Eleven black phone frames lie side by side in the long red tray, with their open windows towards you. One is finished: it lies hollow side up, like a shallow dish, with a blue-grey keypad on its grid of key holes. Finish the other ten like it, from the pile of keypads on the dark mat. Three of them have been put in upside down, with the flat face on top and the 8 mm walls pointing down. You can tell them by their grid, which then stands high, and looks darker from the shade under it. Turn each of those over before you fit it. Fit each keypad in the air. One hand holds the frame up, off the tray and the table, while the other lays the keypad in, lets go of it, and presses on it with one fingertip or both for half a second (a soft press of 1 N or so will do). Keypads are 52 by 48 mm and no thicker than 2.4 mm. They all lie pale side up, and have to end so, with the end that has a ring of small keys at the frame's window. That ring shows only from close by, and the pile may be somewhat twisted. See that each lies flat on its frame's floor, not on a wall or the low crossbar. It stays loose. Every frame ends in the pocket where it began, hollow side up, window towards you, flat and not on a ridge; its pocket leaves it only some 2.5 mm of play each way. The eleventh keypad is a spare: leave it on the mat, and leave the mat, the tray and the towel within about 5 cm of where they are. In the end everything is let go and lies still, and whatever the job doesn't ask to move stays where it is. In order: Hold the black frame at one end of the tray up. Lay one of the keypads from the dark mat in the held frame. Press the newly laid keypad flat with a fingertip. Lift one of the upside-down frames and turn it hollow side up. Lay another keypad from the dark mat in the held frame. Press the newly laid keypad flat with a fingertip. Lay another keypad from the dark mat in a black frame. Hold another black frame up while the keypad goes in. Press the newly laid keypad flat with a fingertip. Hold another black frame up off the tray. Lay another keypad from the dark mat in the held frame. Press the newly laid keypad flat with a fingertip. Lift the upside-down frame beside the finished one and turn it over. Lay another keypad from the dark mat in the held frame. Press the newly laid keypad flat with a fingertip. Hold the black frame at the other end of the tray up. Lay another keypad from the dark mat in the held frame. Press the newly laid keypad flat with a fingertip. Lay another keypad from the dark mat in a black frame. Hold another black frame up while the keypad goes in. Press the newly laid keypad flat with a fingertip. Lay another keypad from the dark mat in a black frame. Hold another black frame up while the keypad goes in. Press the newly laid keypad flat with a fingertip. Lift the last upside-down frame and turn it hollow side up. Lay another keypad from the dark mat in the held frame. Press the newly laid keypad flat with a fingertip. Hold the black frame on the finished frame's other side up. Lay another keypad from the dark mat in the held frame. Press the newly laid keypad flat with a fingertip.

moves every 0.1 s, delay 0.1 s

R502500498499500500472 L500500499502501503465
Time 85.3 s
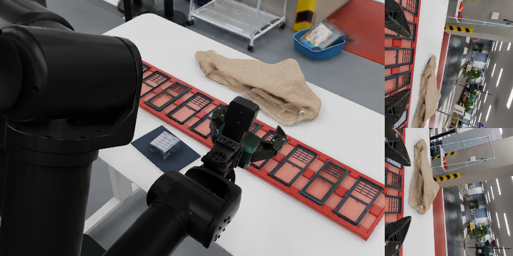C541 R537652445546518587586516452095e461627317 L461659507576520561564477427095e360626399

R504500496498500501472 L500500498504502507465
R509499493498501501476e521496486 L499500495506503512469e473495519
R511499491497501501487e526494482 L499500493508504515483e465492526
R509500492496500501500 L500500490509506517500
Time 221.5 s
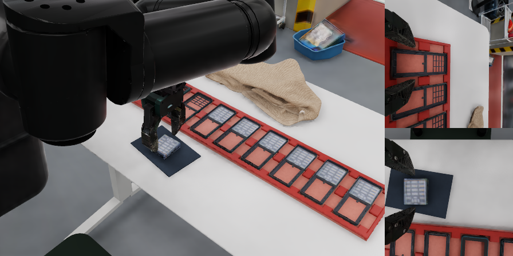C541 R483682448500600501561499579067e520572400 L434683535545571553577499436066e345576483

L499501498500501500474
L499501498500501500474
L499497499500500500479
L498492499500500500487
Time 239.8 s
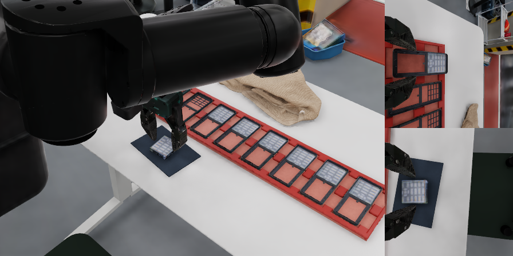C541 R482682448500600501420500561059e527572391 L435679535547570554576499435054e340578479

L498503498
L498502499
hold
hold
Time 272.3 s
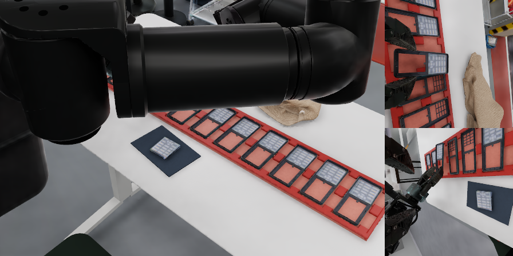C541 R483636466429562534445481419072e541563366 L467677506547574548570502428054e355610466

R499494503502500502500 L494506502501495498490
R500495502501500502500 L495506502501496498490
R498493503502499502500 L494506504501496498490
R497493503503499503500 L494507504500495498490
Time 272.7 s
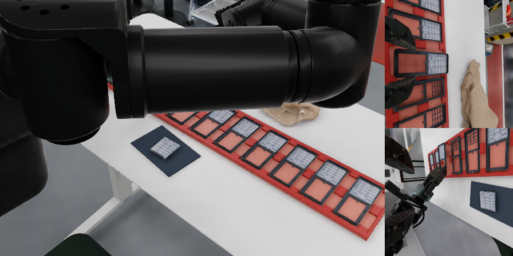C541 R483634467427559535446482418072e541564365 L465678507547572552574500433054e353612463

R498495503 L496506503500496498490
R501497502 L497505501
R501497502 L497503499
R500497501 L498502499
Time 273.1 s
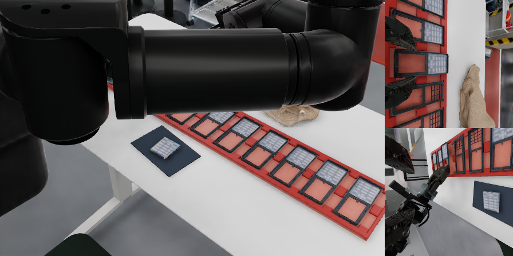C541 R482634467426557535447482417072e541564365 L464679508546571553576499435054e352613462

R500497501 L499502500
R500497501
R500497501
hold
hold
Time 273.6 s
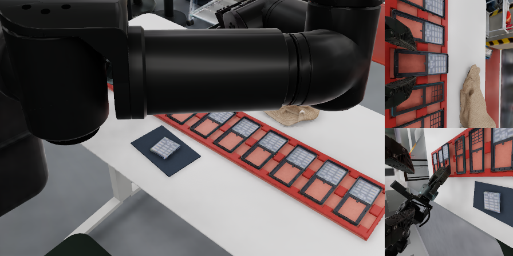C541 R482633468426557535447482417072e541564365 L464679508546571554576499436054e352613462

hold
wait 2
L500503499
L500505499
L499508498499500501490
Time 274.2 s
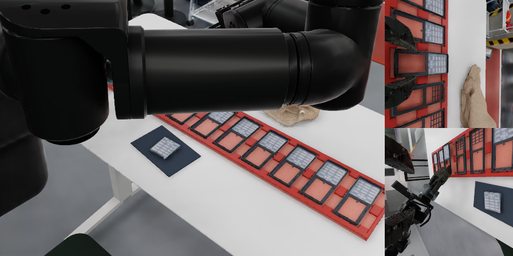C541 R482633468426557535447482417072e541564365 L464680508546571554576499435054e352613461

L499510499
L500508500
L501504501
hold
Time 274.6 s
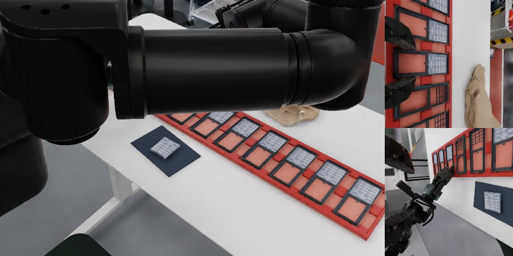C541 R482633468426557535447482417072e541564365 L464684508546571553576499435054e353614461

hold
L500500500500500500514
L500500500500500500514
L500497501500500500512
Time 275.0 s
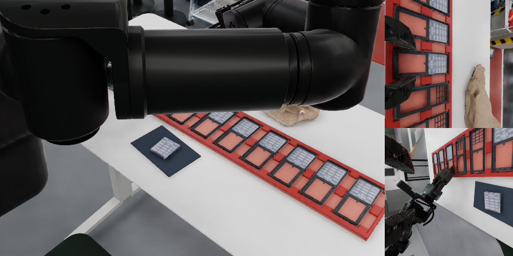C541 R482633468426557535447482417072e541564365 L464684507546572553576499435061e353614461

L500494501500500500505
L500486502
L500481503
L509481496
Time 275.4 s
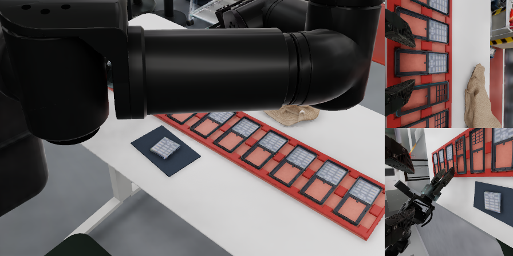C541 R482633468426557535447482417072e541564365 L464680507545572552576499435066e354614461

L517485489
L526494480
L526500480
L522503482
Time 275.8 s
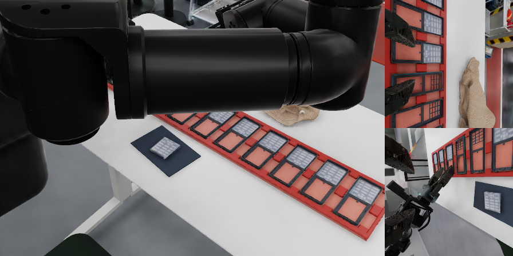C541 R482633468426557535447482417072e541564365 L472678501546572553576499435066e358617460

L517502487
L510500493e510508492
L507504495e507507493
L505507497
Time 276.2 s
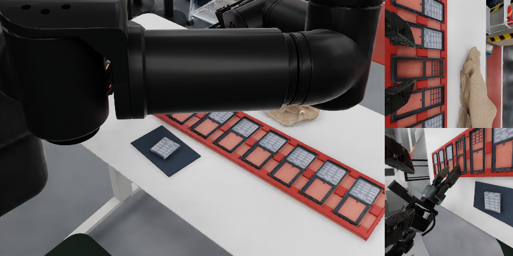C541 R482633468426557535447482417072e541564365 L477678497546571553576499435066e364621458

L505508495
L505505497
L505504497
L503503498
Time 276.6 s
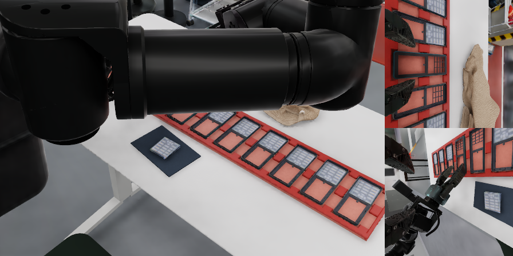C541 R482633468426557535447482417072e541564365 L479682495545572553576499435066e366622456

L502504500
L501505501
L500505501
hold
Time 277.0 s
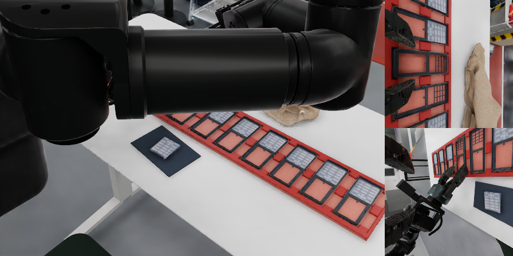C541 R482633468426557535447482417072e541564365 L480684495546572553576499435066e366622456

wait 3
L500499500
L500498500
hold
hold
L499499502
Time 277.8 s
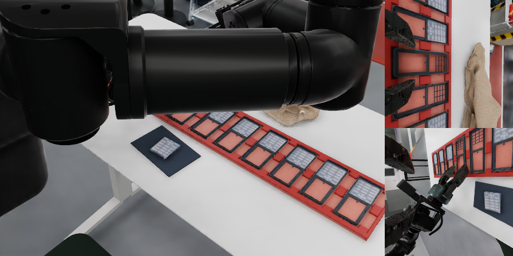C541 R482633468426557535447482417072e541564365 L480684495546572553576499435066e366623456

L499499502
L499498501501500500474
L500498501501500500474
L500494500500500500479
L500489500500500500487
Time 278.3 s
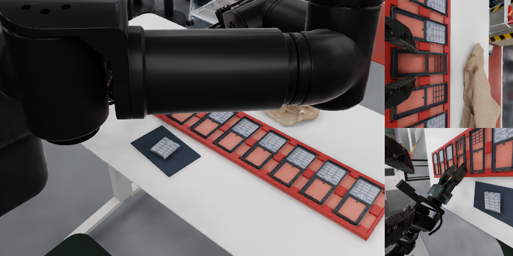C541 R482633468426557535447482417072e541564365 L479683495546572553576499435053e366622456

L500482501500502500487
L500478501499503500487
L498474500497509500490
L497472497495515499490
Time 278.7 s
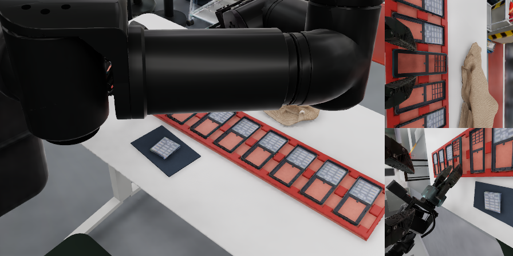C541 R482633468426557535447482417072e541564365 L479676493548574546571497430053e363618460

L494470499495516499490
L494472498494517498490
L495474497495517497490
L493476499496517497490
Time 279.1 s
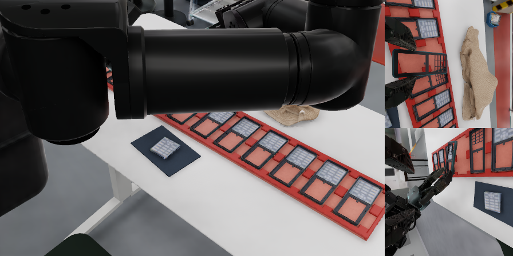C541 R482633468426557535447482417072e541564365 L476666491560576526552488415053e356608469

L494478496496517496490
L493479499496517495490
L493482497497517494490
L493484498497516494490e484480504
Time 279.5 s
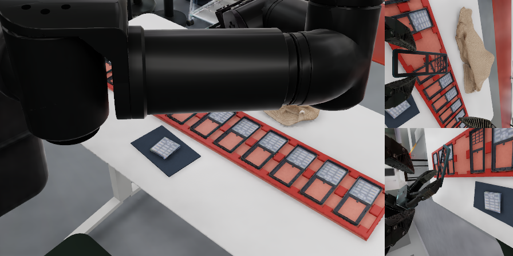C541 R482633468426557535447482417072e541564365 L474658488569572503527479406054e349597474

L493487496497516492490e485483501
L492489497497515492490
L490493496497515492490
L492493495498514490490
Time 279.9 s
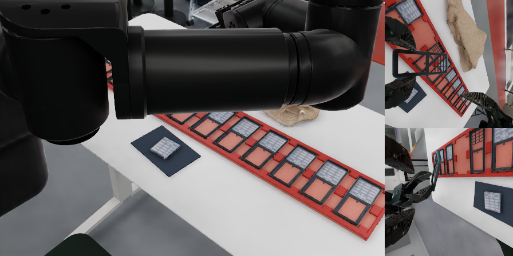C541 R482633468426557535447482417072e541564365 L472651485576562482500472404054e344591475

L490498495498514489490
L490499493497514489490
L490501495497512489490
L491501495498512487490
